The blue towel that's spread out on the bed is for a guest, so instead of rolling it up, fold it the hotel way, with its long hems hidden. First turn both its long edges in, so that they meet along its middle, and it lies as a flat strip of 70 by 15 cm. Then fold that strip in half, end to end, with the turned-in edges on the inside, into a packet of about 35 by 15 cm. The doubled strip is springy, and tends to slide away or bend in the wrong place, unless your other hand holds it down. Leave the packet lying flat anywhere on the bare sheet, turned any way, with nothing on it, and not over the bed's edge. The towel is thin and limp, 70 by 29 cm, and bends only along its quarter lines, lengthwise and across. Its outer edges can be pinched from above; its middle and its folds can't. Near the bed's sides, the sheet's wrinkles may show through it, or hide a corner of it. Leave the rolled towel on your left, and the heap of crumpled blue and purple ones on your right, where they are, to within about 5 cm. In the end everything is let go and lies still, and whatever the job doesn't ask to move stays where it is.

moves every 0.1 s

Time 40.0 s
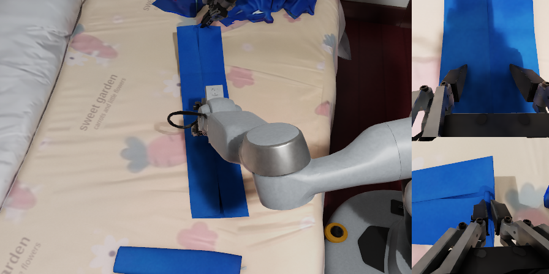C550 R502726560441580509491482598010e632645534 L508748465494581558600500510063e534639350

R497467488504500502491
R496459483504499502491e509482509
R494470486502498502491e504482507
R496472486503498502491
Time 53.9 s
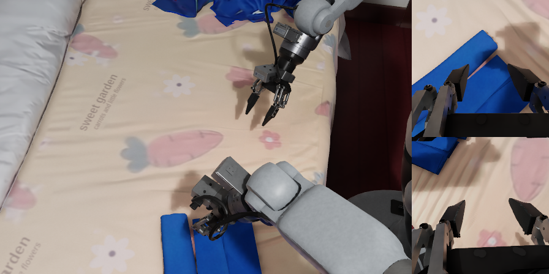C550 R539721453453572449440516579065e640630540 L502720377457584532555496583057e573622282

R507506535502493503492 L514511511499490497490
R509506535501491503493 L513512511499488497491
R507507536502492502495 L512510510499489498494
R507507536502492502491 L513511510499490498490
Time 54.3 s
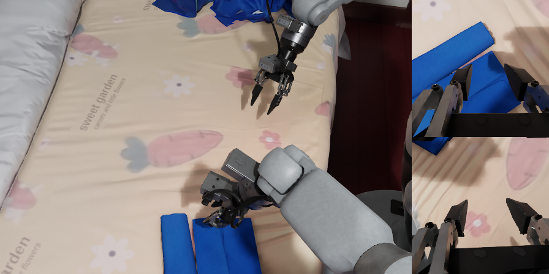C550 R544723464458571444429513569057e646627542 L507724381455586524540496591047e566624287

R508506536501491504492 L512512510499488497491
R508507536502493503495 L512511510499490497494
R509508536502493502500 L510511509498490498500
R508507536502491503500 L511514508498487497500
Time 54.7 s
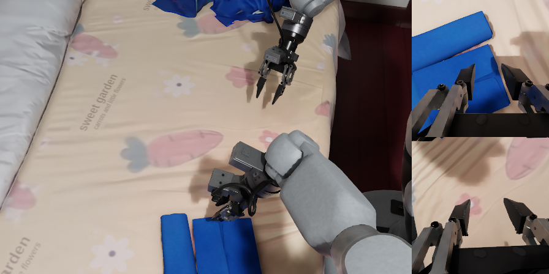C550 R549726476463570439419509559051e649626542 L511728385454588514524497597040e558627294

R507508536502493503500e509505500 L510513508499489497500e485517517
R508508535502492503500e508507500 L507513505499489498500e488519516
R509508534501492503500 L508515505499488498500
R506508533501494503500 L508515506499490498500
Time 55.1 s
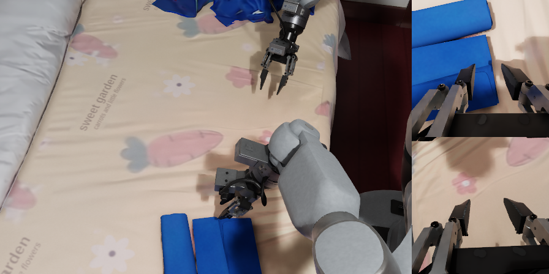C550 R553729488469570436412504547051e651628542 L515733389455589506509498600040e552633302

R504506523501496502500 L504510502499493498500
R504507517501497501500 L502509499499494499500
R504508514501496501500 L501509499499494499500
R504508515501496501500 L503510499499494498500
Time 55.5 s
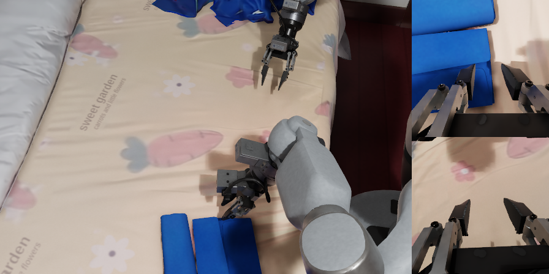C550 R555731494471570434409502542051e650628542 L516736390456590502500498600040e549636306

R503507513501497501500 L501507498499495499500
R503506511501498500500 L502507498499496499500
R503505508501498500500 L502506498499497499500
R502504508501498501500 L501505499499497499500
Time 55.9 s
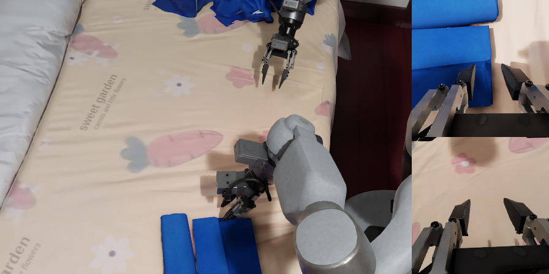C550 R556733497473570434408501539051e649629542 L516738390457590499496499600040e548637308

R503504507500498500500 L501505499500497499500e495496506
R503504507500498500500 L502506499500497499500e495495506
R502504507 L500504497499497500500
R501503505 L500503498
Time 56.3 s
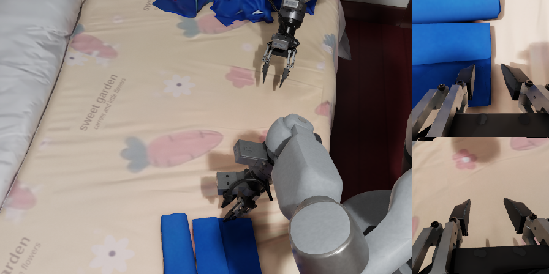C550 R556734500474570434407500537051e648629541 L516739390457590497492499600040e546636310

R501502503 L500502498
L501502497
R501501502 L501502497
R501501502 L501502497
L501501498
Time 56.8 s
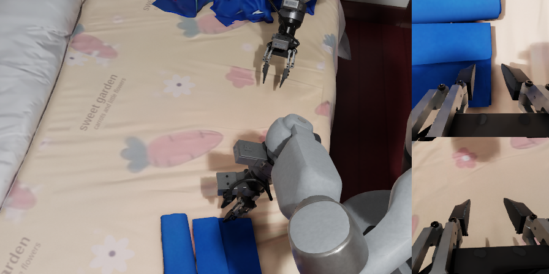C550 R557735500474570434407500537051e648630541 L516739390457590497492499600040e546637311

L501501498
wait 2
L500503500
L500506500
L500507500
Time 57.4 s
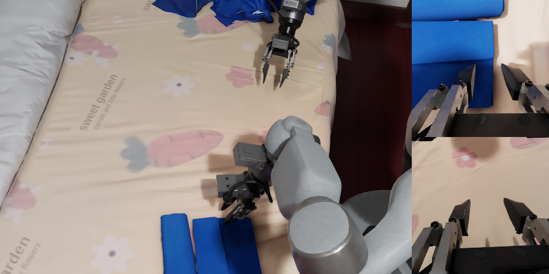C550 R557735500474570434407500537051e648630541 L516741389458591496491500600040e546637311

L500506501
L500506501
L499506502
L499506501e496497505
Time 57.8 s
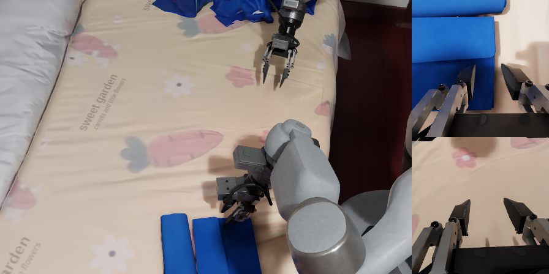C550 R557735500474570434407500537051e648630541 L517744389458591496491500600040e546638312

L499506501e496496505
L498504501
L498504502
L499505502
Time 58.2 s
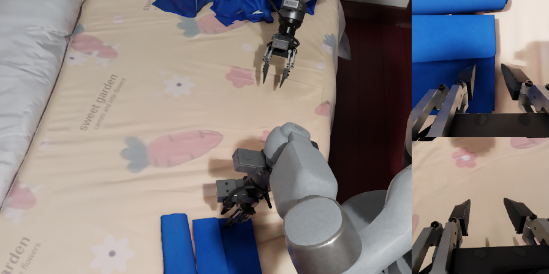C550 R557735500474570434407500537051e648630541 L516746389458591496491500600040e545638313

L500507501
L500507501
L500507501
L500507501
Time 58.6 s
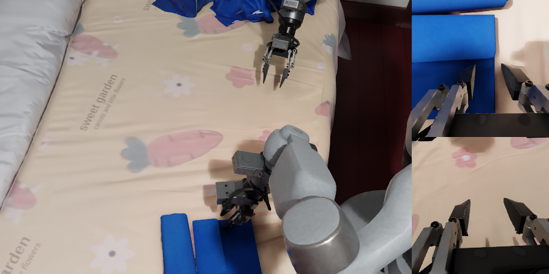C550 R557735500474570434407500537051e648630541 L516748389457590496491500600040e545638313

L500500500
L500500500
L500499500
hold
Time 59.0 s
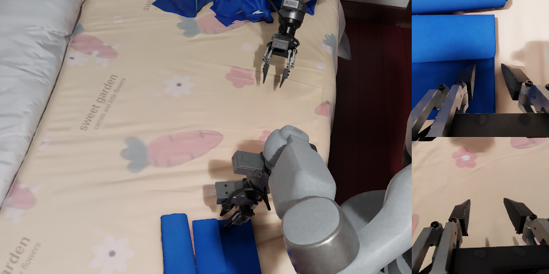C550 R557735500474570434407500537051e648630541 L516748390457590497491500600040e545638313

L501498500
L501497500
hold
hold
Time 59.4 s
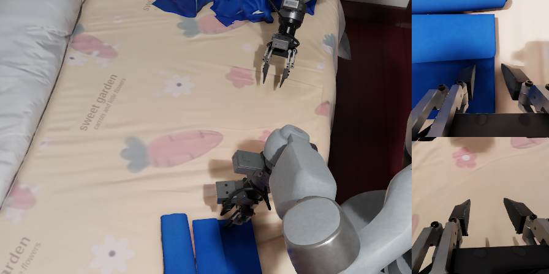C550 R557735500474570434407500537051e648630541 L516747390457590497491500600040e545638313

hold
L500500500500500500460
L500500500500500500460
L500500501500500500473
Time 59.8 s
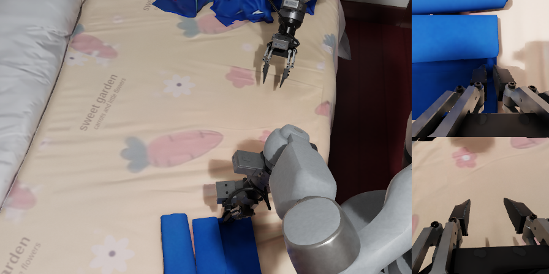C550 R557735500474570434407500537051e648630541 L516747389457590496491500600013e545638313

L500500501500500500488
L500500500500500500488
L500500500500500500488
hold
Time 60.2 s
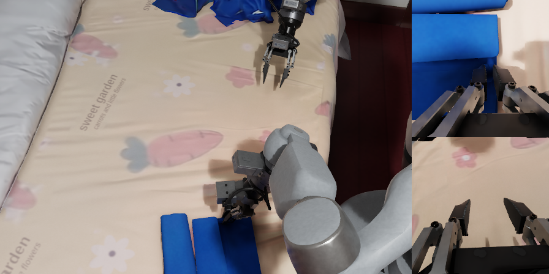C550 R557735500474570434407500537051e648630541 L516747389457590496491500600013e545638313

hold
hold
hold
hold
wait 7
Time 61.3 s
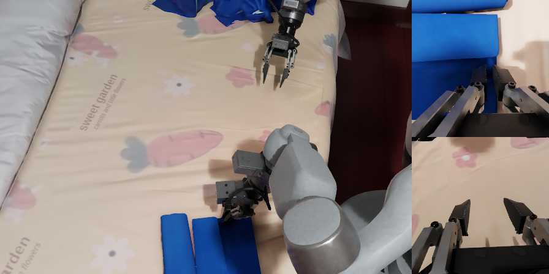C550 R557735500474570434407500536051e648630541 L516747389457590496491500600013e545638313

L500496500
L500492500
L499491506
L498491513
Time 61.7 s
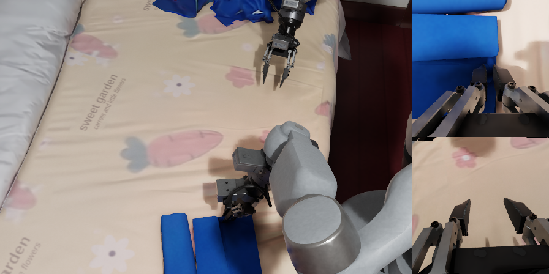C550 R557735500474570434407500536051e648630541 L517745390458591496491500600012e544638314

L497493525501501501490
L496494532502501501490
L497496536503502501490
L498498536504502501490
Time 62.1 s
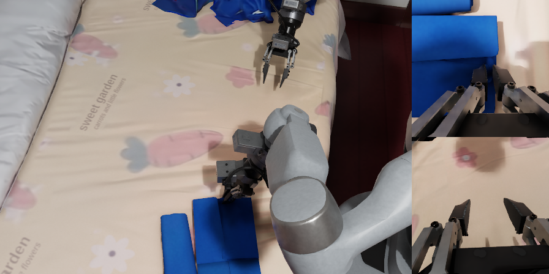C550 R557735500474570434407500536051e648630541 L516743404457590500494497600012e541639323

L500499536504502500490
L503500536503503500490
L504500536503504501490
L505501535503504500490
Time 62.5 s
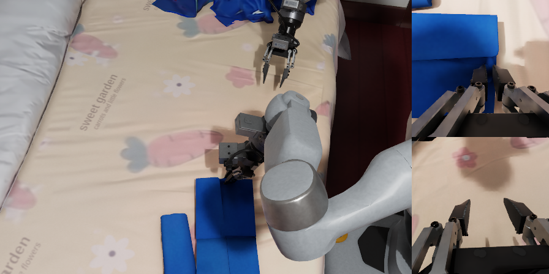C550 R557735500474570434407500536051e648630541 L518743418458590506499493600012e538642332

L506500535502504500490
L507499535502504500490
L510500534501505500490
L510501533500505500490
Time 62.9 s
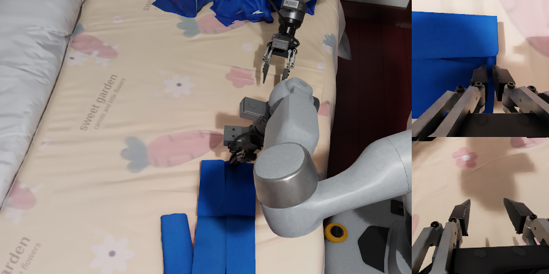C550 R557735500474570434407500536051e648630541 L522743433458590511506491599012e536644343

L512500534500506500490
L512500533500506500490
L514500532500506500490
L515501532500506501492
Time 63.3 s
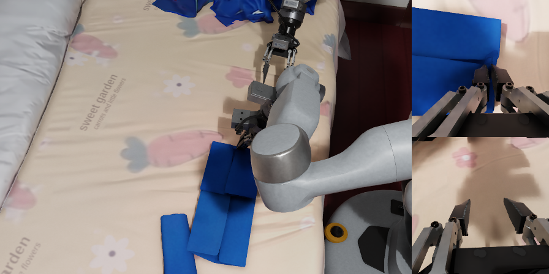C550 R557735500474570434407500536051e648630541 L528743446459590514515491598009e536646355

L516501531500506501492
L517501530500507500492
L517501529500507500492
L517500527500506500492
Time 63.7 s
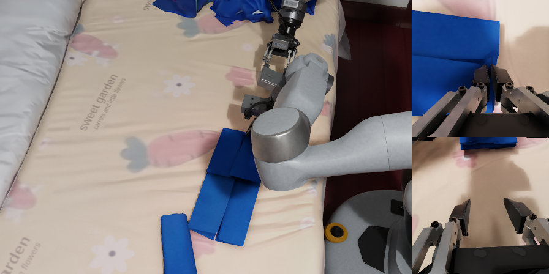C550 R557735500474570434407500536051e648630541 L536743459461590518525491597009e537648365

L511501517500504500492
L509501513500503500492
L510501514500503500492
L512500515500504500492
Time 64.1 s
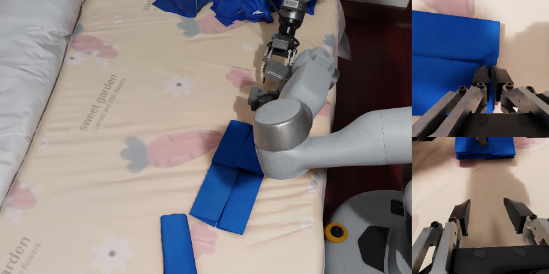C550 R557735500474570434407500536051e648630541 L541743465462590520530491595009e538649371

L508501511500503500492
L506501508500502500492
L505501507500502500492
L505500506
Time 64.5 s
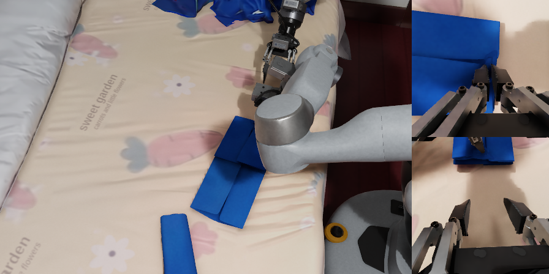C550 R557735500474570434407500536051e648630541 L544743468463590521533491594009e538649374

L504500506500502501492
L504501505
L504501505
L504501505500501500492
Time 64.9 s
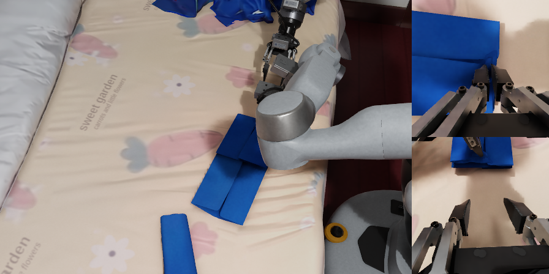C550 R557735500474570434407500536051e648630541 L545743470463590522534492594009e539649376

L502500503
hold
hold
hold
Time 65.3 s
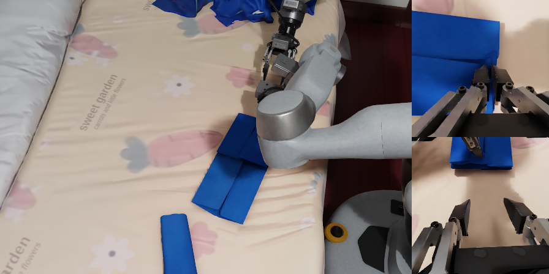C550 R557735500474570434407500536051e648630541 L546743471463590522535492593009e539649376

hold
hold
L499491500503500499492
L499482499504501498492
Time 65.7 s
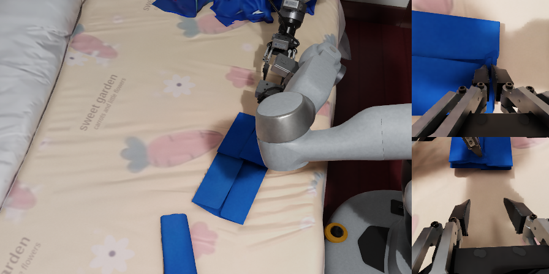C550 R557735500474570434407500536051e648630541 L546742471464590523535490593009e539649375

R495500487 L498472497506501498492
R491501475 L498467497507501498492
R489501464 L498467493507501497492
R490501464500500500500 L498467492507502497492
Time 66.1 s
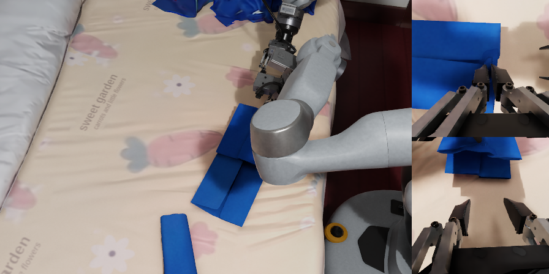C550 R553736492473571435407500538051e646631541 L545730468468589533536479591009e535644363

R491502465 L495468489507502498492
R491502464499500500500e495511497 L495469488507501498492
R491503464499501500500e494513496 L494471485507501497492
R489502465 L494472484507502497492e503495458
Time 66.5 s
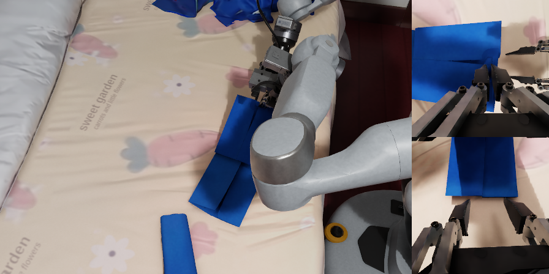C550 R549737479472571435408500540051e643634540 L542718462472587542536469588009e534640349

R494500477 L496482490504501499492e503499475
R495500480 L498487491504500499492
R493503481 L498487488504501499492
R494502476499500500500 L494486486504500499492
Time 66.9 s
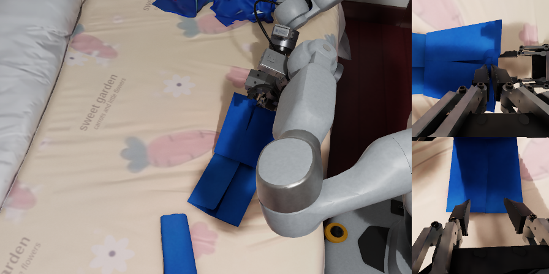C550 R546738472472571435408500540051e640636539 L540713457474585547536464586009e535639338

R497500485 L498490493
R498502489 L498492494502501499492
R496503489 L498492494
R497504489500501500500e498509497 L495491493502500500492
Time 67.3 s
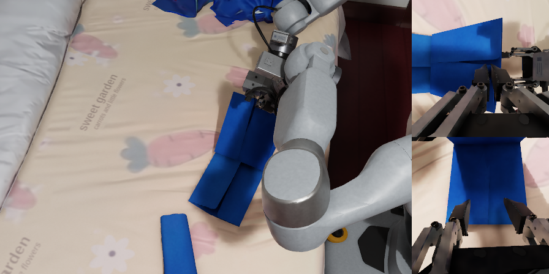C550 R545740468471571435408500540051e638637538 L539710454476584549536461585009e537637332

R497503492e500508498 L497492495e505501487
R498502491 L497494495502500500492
R497501492 L498496495
R498502492 L499496495501500499492
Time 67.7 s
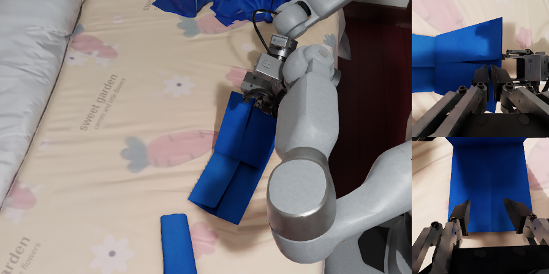C550 R544741465471570435409500541051e638639538 L537708452476583551536459584009e538637328

R498502493 L499495496502500499492
R498502494 L498496497
R499501497 L500498499
hold
